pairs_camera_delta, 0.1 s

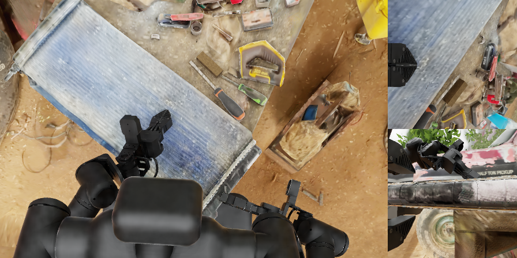R 82 204 1389, -94 -34 7, 1 18 98, 73. L -84 -41 1400, 32 -56 77, 94 7 -34, 0. Camera 1429, 0 -17 -98

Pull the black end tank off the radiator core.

R: position x=+0 y=+0 z=+0 grip=-3 | L: position x=-1 y=+4 z=+6 rotation rx=-0.7 ry=-0.5 rz=+0.3 grip=+1
